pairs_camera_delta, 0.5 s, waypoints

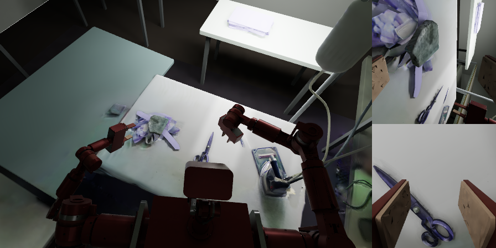R 230 77 1149, -2 50 87, 55 73 -41, 38. L -298 38 1093, 52 -31 80, 36 -77 -53, 74. Camera 1142, 2 -50 -87

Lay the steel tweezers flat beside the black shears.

R: position x=+33 y=+8 z=+28 rotation rx=-2.5 ry=+17.3 rz=+29.7 grip=-1 | L: position x=+3 y=+1 z=+1 rotation rx=-1.0 ry=+0.3 rz=+0.1 grip=-1
